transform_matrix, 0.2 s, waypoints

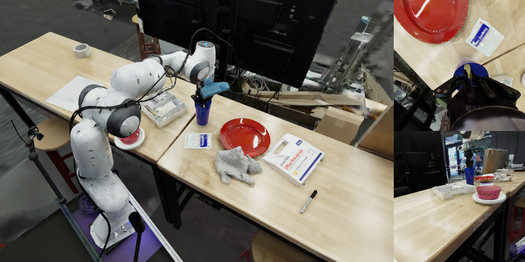R 600 74 121, -1 0 -100, -97 26 0, 13. Camera -23 -547 959, 44 47 -76, 73 -68 0
matrix: -0.258 -0.966 -0.006 0.600 -0.966 0.258 -0.004 0.074 0.005 0.005 -1.000 0.121; gripper: 0.013

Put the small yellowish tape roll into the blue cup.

matrix: -0.244 -0.970 -0.006 0.601 -0.970 0.244 -0.008 0.074 0.010 0.003 -1.000 0.121; gripper: 0.027
